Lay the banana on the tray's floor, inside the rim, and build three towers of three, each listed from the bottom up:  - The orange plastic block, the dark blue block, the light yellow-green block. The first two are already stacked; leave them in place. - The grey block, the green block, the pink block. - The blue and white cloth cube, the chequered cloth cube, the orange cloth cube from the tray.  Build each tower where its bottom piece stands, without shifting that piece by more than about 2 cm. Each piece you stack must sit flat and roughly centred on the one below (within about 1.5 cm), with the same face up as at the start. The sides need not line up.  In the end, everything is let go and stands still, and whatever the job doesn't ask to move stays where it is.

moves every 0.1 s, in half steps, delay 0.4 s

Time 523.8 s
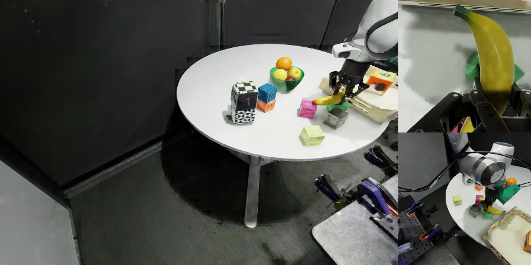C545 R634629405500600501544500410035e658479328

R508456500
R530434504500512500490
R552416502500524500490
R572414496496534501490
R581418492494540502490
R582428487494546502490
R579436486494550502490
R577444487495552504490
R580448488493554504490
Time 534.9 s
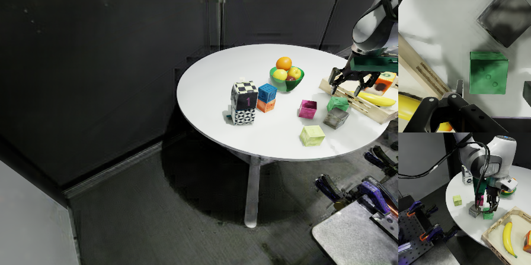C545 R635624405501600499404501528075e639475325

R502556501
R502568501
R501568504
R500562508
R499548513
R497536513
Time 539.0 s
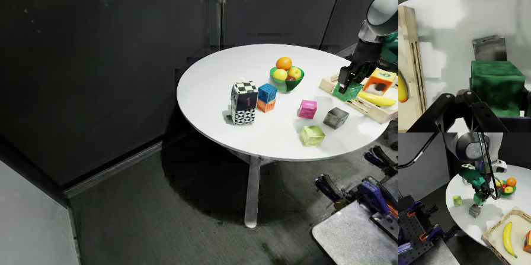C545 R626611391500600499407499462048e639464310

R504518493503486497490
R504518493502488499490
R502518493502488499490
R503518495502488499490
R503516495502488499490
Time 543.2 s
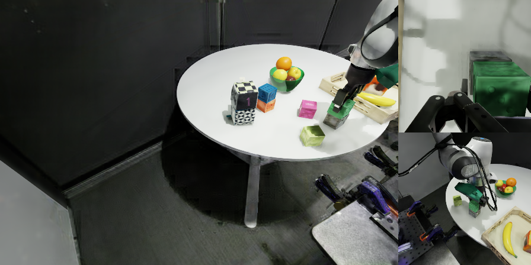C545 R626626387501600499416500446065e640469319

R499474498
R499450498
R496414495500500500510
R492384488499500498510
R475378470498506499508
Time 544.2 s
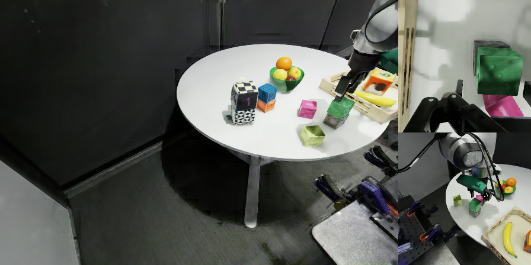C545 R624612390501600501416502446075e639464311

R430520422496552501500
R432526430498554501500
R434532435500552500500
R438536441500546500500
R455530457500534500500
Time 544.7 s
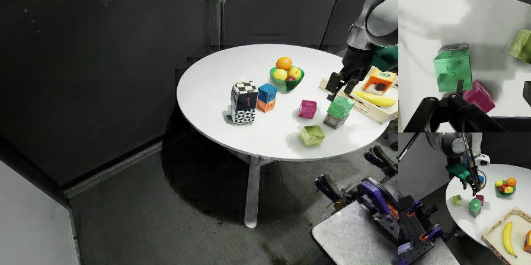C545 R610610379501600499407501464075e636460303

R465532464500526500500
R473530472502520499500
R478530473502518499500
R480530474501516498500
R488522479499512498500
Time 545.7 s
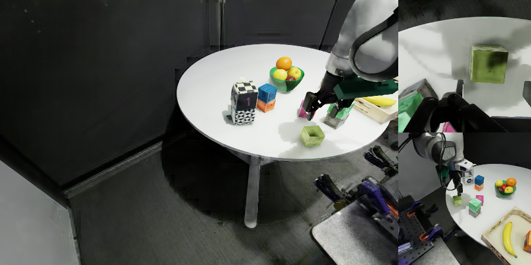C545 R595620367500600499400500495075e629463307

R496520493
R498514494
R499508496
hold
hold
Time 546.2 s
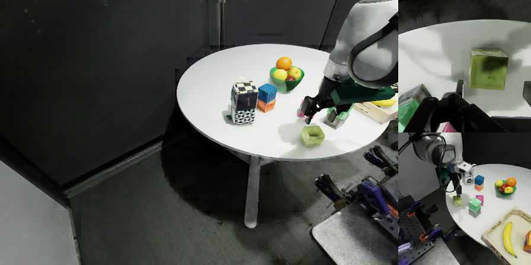C545 R594623366500600499400500496075e628464309

hold
hold
hold
hold
hold
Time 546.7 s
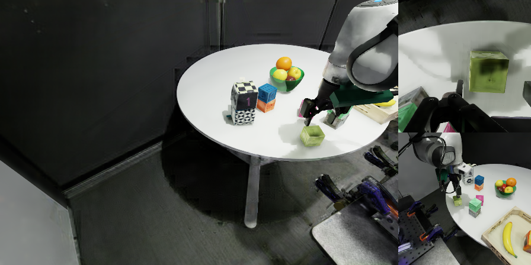C545 R594624366501600499400501496075e627465310

hold
hold
R502518499500502500500
R502536499
R502556499
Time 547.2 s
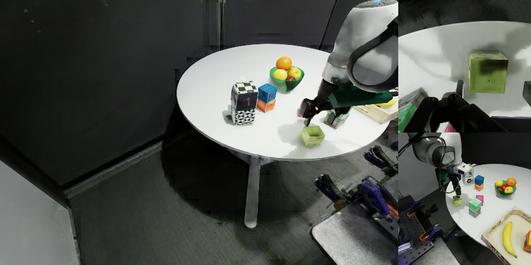C545 R594624366501600499400501498075e626466311

R500568500
R499566502
R497562505
R496548507
R496536507
R495520505
R497510505
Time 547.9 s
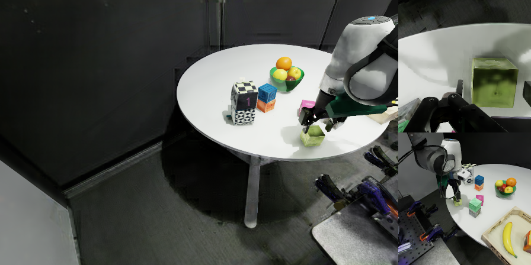C545 R595634365501600499400501498075e623470316

R497502505501502502460
R499498504501502502460
R499498502501502502460
R499498502500502500460
R500498500500502500460
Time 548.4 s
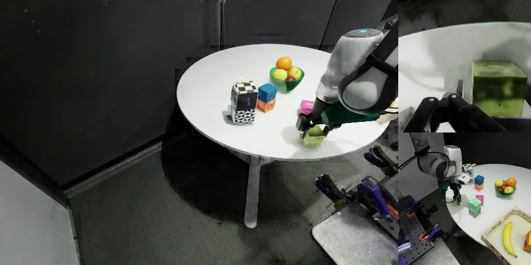C545 R594639365501600499400501498073e621474321

R500498500500500500460
R500498500500500500460
R500498500500500500460
hold
hold
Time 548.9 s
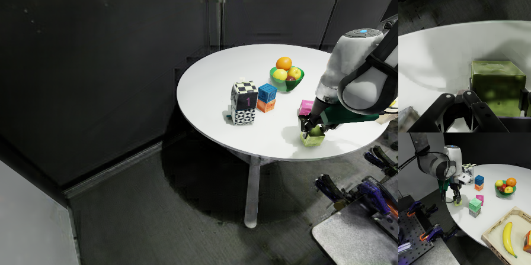C545 R594639366501600499400501499048e621474320

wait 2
R499478502
R497456505
R486432525500498500490
R477410542500494500490
R468404555498488501490
R465408562498482501490
R468418563496474499490
R468428563496470499490
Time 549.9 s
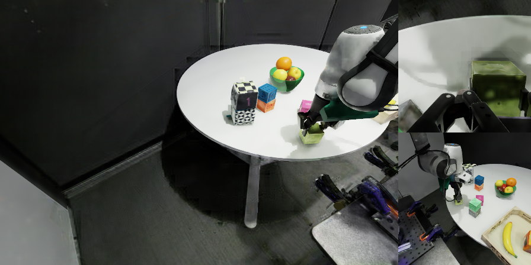C545 R592634369501600500400501498048e622473319

R464434564494464500490
R462436565494460500490
R460438565494458502490
R460440565494456502490
R458442566494456502490
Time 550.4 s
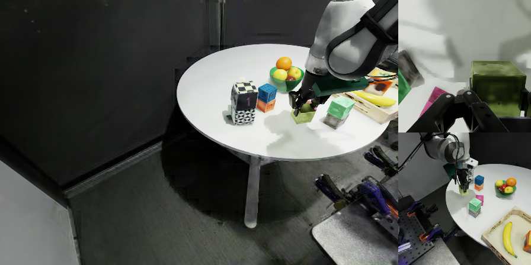C545 R585621382501600502401502484048e625469315

R457446568494456502490
R455450569492458502490
R454452571492460500490
R452458574492464500490
R452464574494468502490
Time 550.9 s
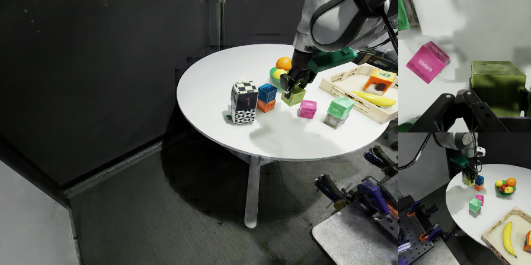C545 R579609395502600502408502460048e625470316

R462476556494476502490
R467492551494482502490
R471502544494486502490
R472506541494488502490
R475506536494488500490
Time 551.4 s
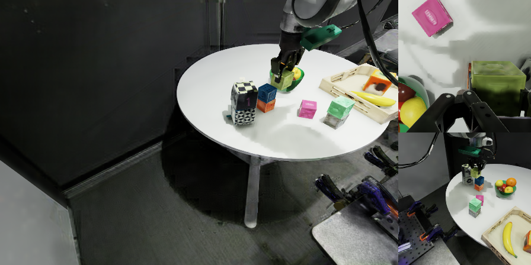C545 R571601408502600502417503444048e624473320

R480502524494490500490
R483506515494492500490
R488508508496492501490
R490512503496494501490
R490512501496494501490
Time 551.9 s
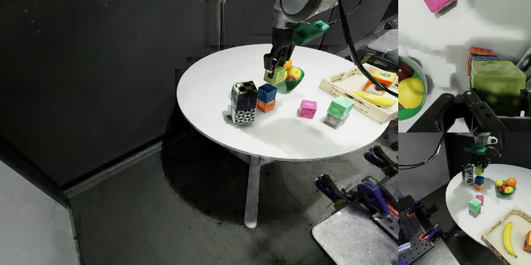C545 R568602416501600502420502440048e622478325

R490512503496494501490
R488512503496494501490
R490508503498494501490
R490502501498494501490
R492498500498494501490
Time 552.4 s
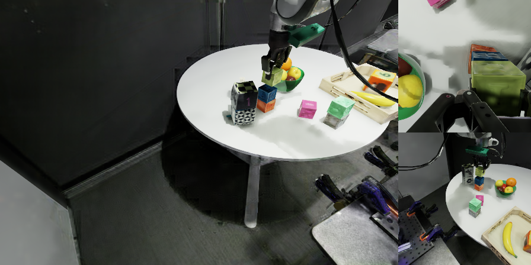C545 R567605417502600501420502440048e622481328

R490494501499494502490
R491494498499494502490
R491494498499494502490
R493494498
R495496497
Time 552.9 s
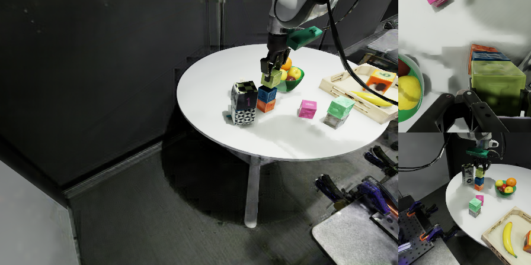C545 R567607417502600500420502440048e621482329

R499498496
R501498498
hold
hold
hold
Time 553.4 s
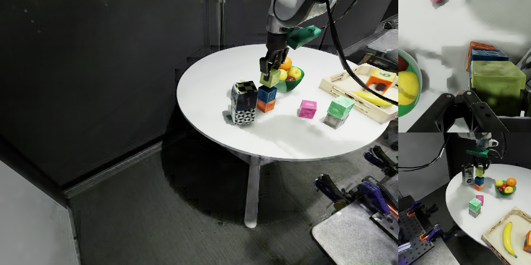C545 R565606418501600501422501437048e621482329

hold
hold
hold
hold
hold
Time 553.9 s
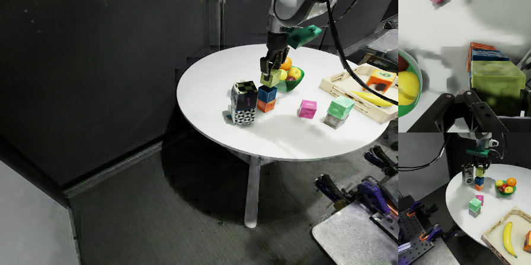C545 R566606418501600500422501437048e622482329

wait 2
R500510500
R500520500
R500526500
R500530500
R499526502
R498522507
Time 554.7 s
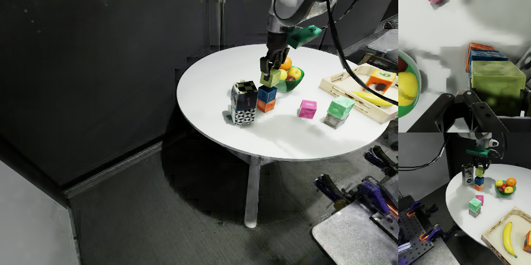C545 R566607417501600499422500438048e622483329

R496518509
R497514511
R497514511
R497512511
R497510511504500501517
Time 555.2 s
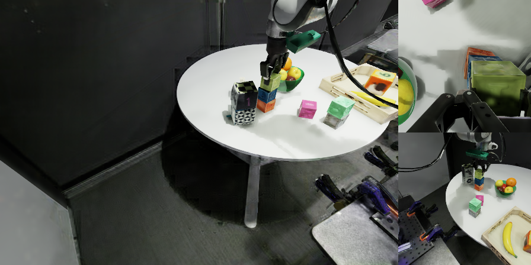C545 R566610416501600497422499438048e621484330

R497510513504500501517
R497508513506500500517
R497508511506500500512
R499508511
R500508508
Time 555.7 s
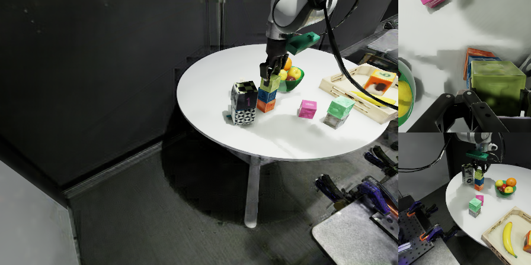C545 R566611416501600497422499438053e621485331

R502506506
R503504503
hold
hold
hold
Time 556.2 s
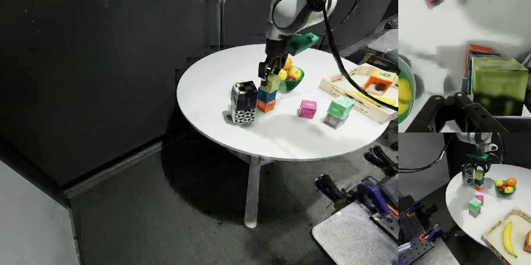C545 R565612417500600499422499438065e621485331

hold
R501474498
R501448498
R511416495499502498510
R520392488498502499510
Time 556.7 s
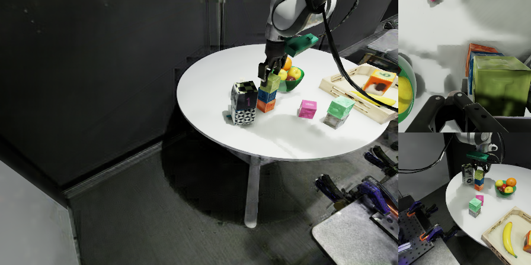C545 R565613417501600500422500437065e621485331

R545404475496496499508
R568424462496492499500
R588464450494482500500
R598494441492476502500
R595512440492470502500
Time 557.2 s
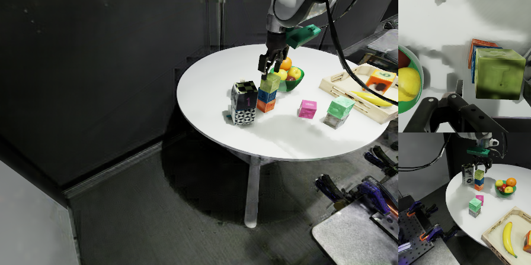C545 R566602419501600502422503437075e622481328

R587522440493466506500
R579526442495462505500
R575528443496460507500
R572532446497460505500
R571534449497462505500
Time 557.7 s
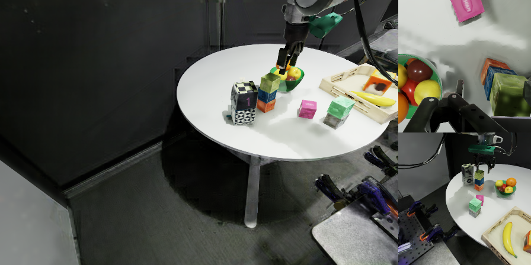C545 R583601414504600501432503427075e628474323

R566542454497464505500
R561544458499468504500
R543530469499478504500
R530530475501484504500
R518530482501488504500
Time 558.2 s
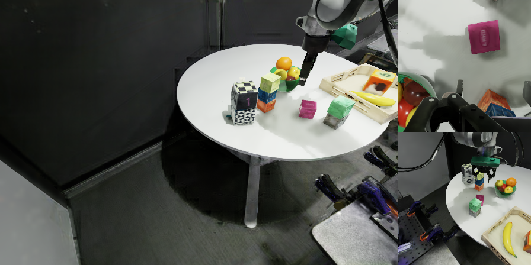C545 R598610408503600500450501413075e633472322

R513534486501490502500
R512534490499492502500
R511528495499494502500
R510524499
R509522502
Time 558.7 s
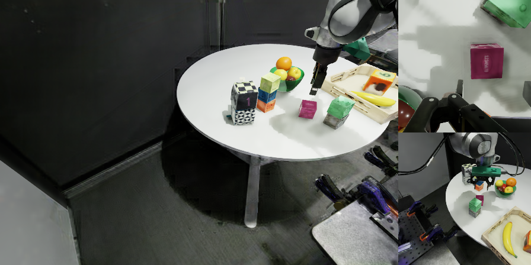C545 R604616403502600500459501409075e636473323

R507520502
R504522501
R504522501
R502520501
R503514503
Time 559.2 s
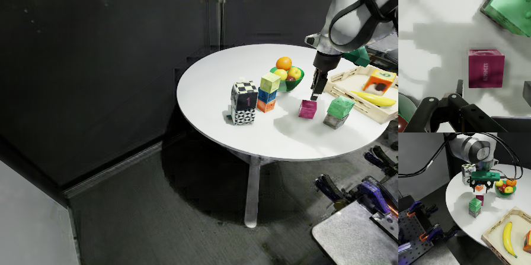C545 R606621402502600500460501408075e636474325

R501510504
R501504504
R502502506
R502502506
R502502506
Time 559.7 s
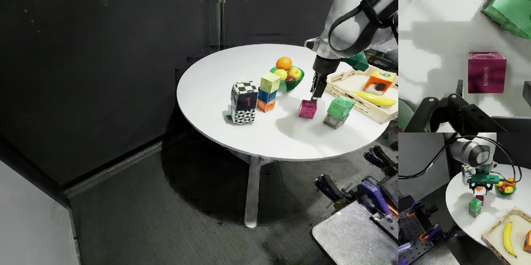C545 R606624402502600500461501408075e636476326

R501502504
R501502504
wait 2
R496500501
R496500499
R496498499
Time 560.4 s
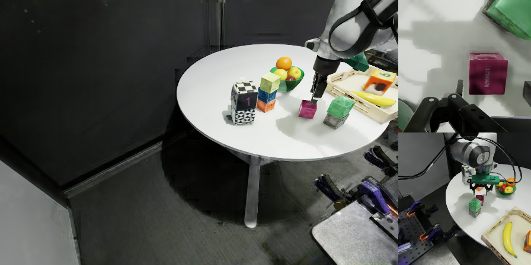C545 R607624402502600500461501408075e637476327

hold
hold
hold
hold
R502518499
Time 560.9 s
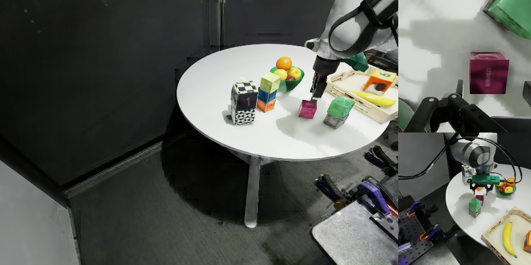C545 R606624403501600500462500408075e637477328

R501536502
R501556502
R501568504
R502568506
R502560508
R500546508
R500534508
R500520508
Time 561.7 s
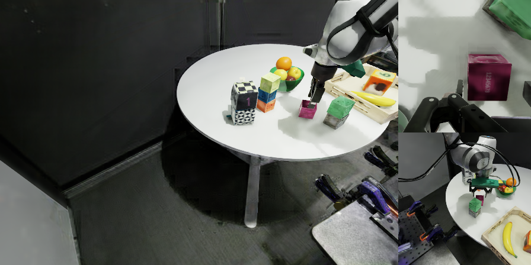C545 R606632402500600499463499407075e637480331

R500510506
R502504506503502497460
R502500506503502497460
R501500504503502495460
R503500503503502495460
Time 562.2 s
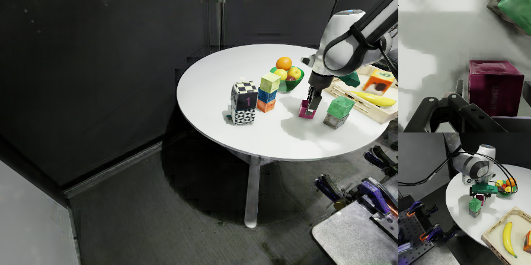C545 R606638402499600499463499407075e637485335

R502500501501502496460
R502502499501504498460
R502502499501504498460
R502502499501504498460
hold
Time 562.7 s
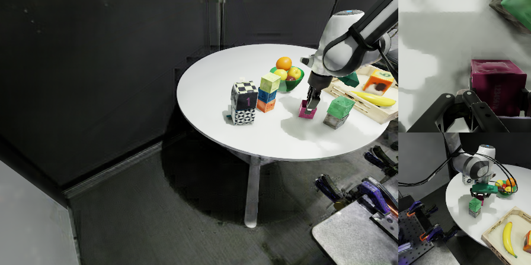C545 R606638403500600500463500407048e636485335

hold
hold
hold
R502480501
R502460501
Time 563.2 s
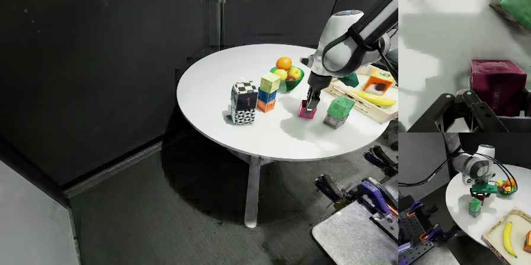C545 R606638403501600500463500407048e635485334

R502420499
R501382498
R503352489498512499490
R503334481496522501490
R510334468494534502490
R517344458494542502490
R537378440494548502490
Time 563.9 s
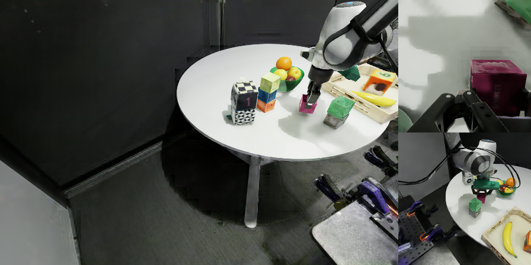C545 R605629406502600502462503408048e636480330

R552410425494554502490
R569450412494556502490
R576474410496554501490
R560486425496540501490
R550494434499534502490
